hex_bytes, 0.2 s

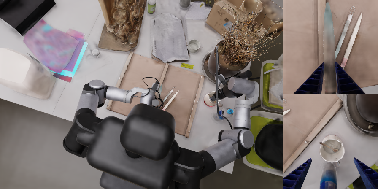R 478 1174 320, -8 98 17, 90 0 43, 102. L 97 1243 289, 26 94 24, 93 -18 -31, 27. Camera 1318, 0 96 26, 100 0 0

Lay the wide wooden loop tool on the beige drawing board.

80080080080080080000382F94D8597AE7EC8F1FFF
